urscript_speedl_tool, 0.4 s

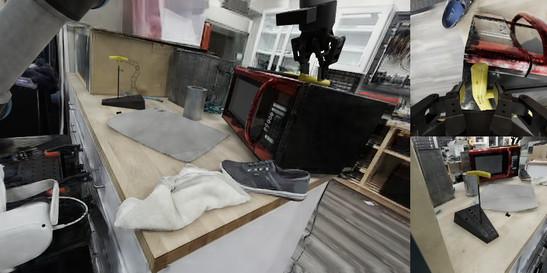R 289 -13 550, 39 90 17, -39 0 92, 45. Camera 301, 7 37 93, 98 -18 0

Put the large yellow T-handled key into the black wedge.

speedl(in_tool([0.000, -0.001, 0.005, 0.00, 0.00, 0.00]), a=5)
rq_move(122)
